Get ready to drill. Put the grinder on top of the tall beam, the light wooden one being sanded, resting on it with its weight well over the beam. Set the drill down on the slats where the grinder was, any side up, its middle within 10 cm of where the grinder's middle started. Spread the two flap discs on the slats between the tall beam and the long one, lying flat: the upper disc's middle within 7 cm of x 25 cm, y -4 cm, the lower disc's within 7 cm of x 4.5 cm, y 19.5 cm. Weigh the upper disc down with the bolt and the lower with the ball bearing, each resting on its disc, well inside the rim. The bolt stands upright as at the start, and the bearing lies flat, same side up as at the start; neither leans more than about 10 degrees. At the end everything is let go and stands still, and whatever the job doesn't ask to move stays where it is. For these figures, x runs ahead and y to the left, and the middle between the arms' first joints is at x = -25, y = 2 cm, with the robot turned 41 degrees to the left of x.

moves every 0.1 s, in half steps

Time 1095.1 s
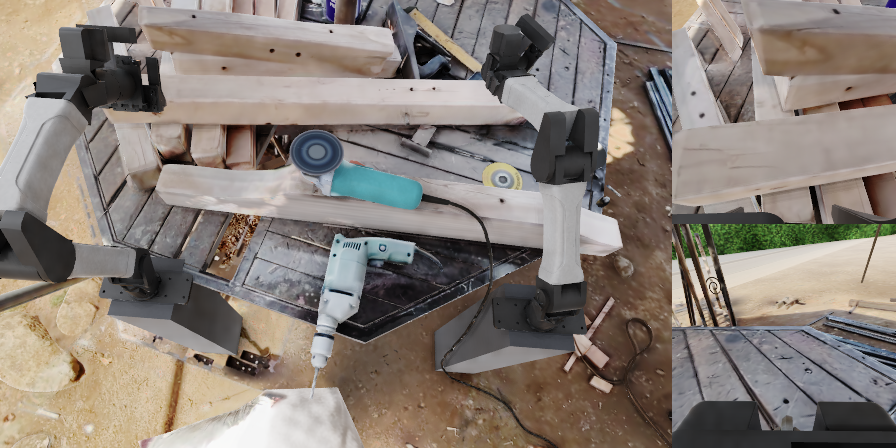C566 R633702454577520560560508420009 L403675396503568574600500495074

R465496489499504494491
R468498490497502495491
R475500491495500496491
R485502492493498495491
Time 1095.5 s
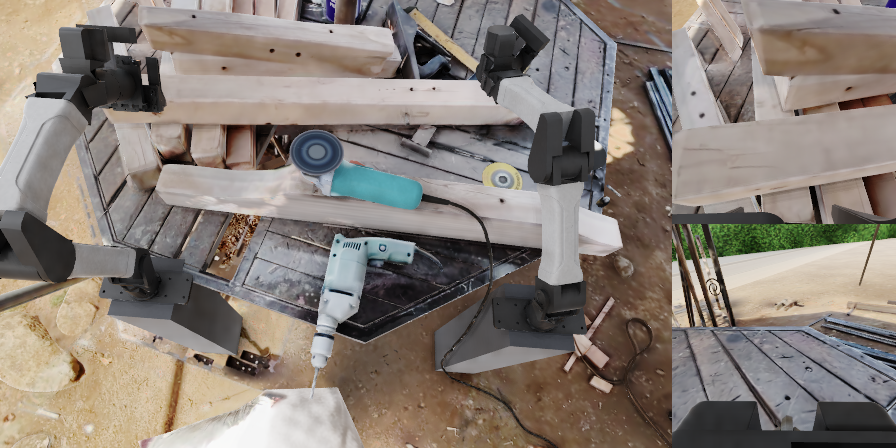C566 R630702453578519559559508420009 L403675396503568574600500495074

R491506491492498493491
R497506495493498495491
R501506497495498498491
R506506499
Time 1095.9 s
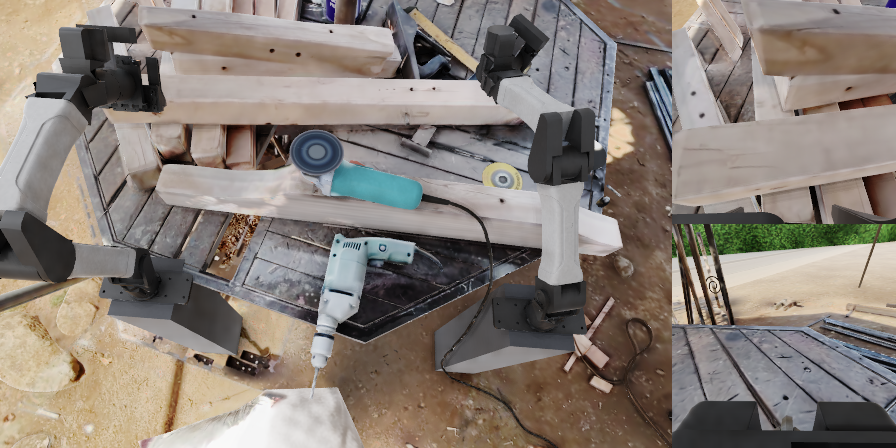C566 R630702453578519559560505420009 L403675396503568574600500495074

R513506500
R516506501
R521506500
R516504501498500501491
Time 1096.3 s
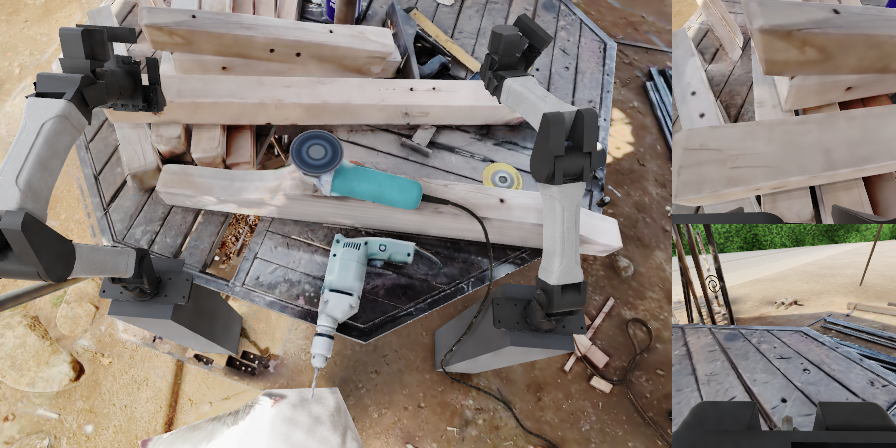C566 R633702454578520560560505420009 L403675396503568574600500495074

R516504501
R514504502
R512502501
R507502501
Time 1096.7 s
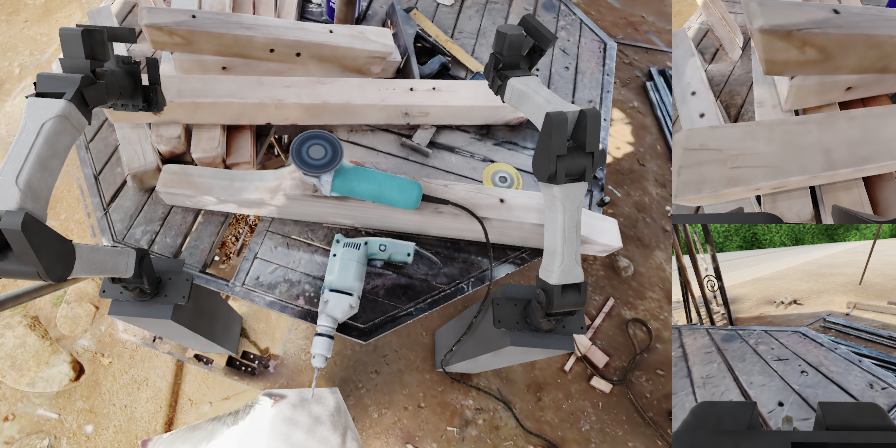C566 R635702454578520559560505420009 L403675396503568574600500495074

R504502500
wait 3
R500480504506498499491
R500458509512498501491
R498434513519498501491
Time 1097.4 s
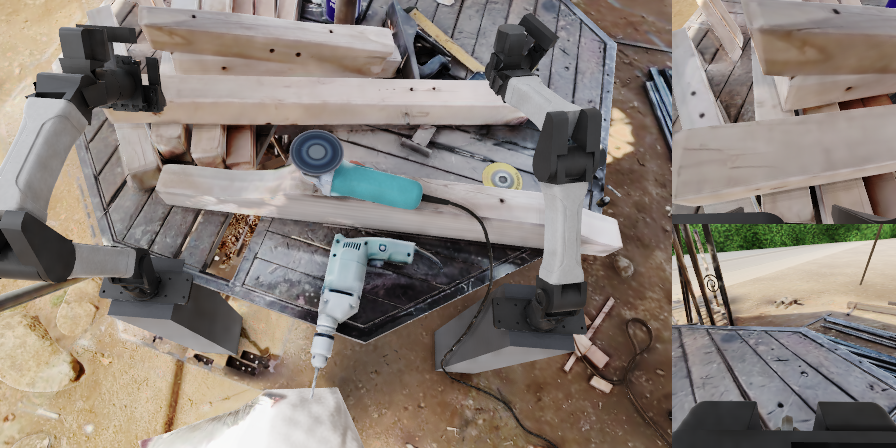C566 R636702454578520560560505420009 L403675396503568574600500495074

R498410517524498503491
R493386513519488501491
R489366508514478502491
R487362500504468500491
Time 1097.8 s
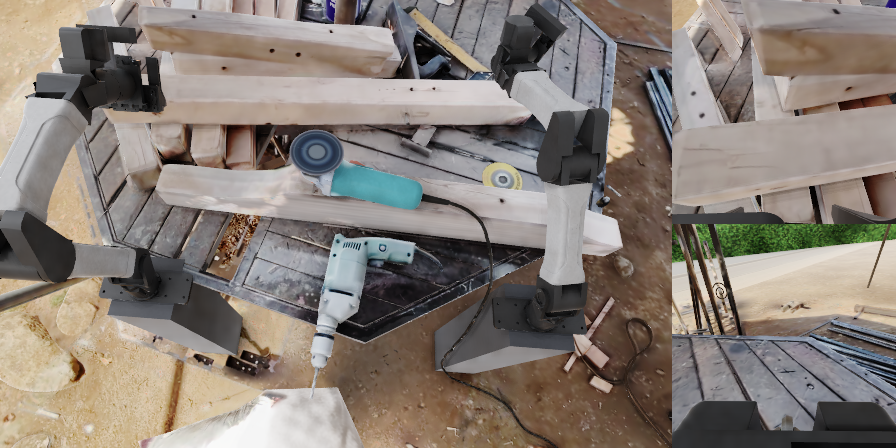C566 R636692455575518564564509423009 L403675396503568574600500495074

R484376490494464497491
R479410482480460497491
R475450475470458498491
R467484468462456502491
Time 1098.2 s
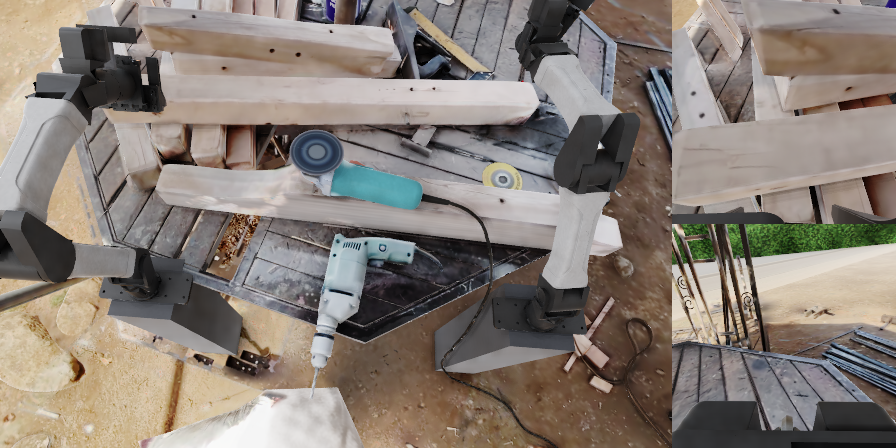C566 R635673453564519575575506434009 L403675396503568574600500495074

R463498460459454503491
R462502452459454508491
R458502445459456512491
R458504441460458514491
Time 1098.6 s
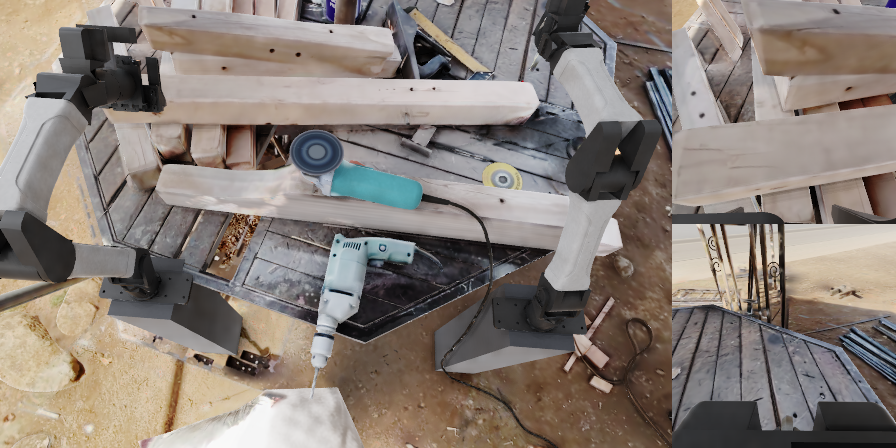C566 R632671448548535581586499449009 L403675396503568574600500495074

R455508440460458514491
R454506438460460514491
R455500440464462512491
R463496452473470509491
